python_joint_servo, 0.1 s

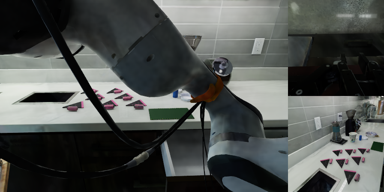R joints -24 56 -13 -81 38 130 -114, 607 -347 -129, 13 26 -96, -83 55 3, 28. Camera 261 -426 351, 53 76 -38, 82 -58 0
arm.servo_j([-0.418, 0.984, -0.232, -1.420, 0.655, 2.275, -1.981])
arm.gripper.move(0.028)

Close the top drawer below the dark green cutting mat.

arm.servo_j([-0.406, 0.986, -0.209, -1.405, 0.674, 2.289, -1.982])
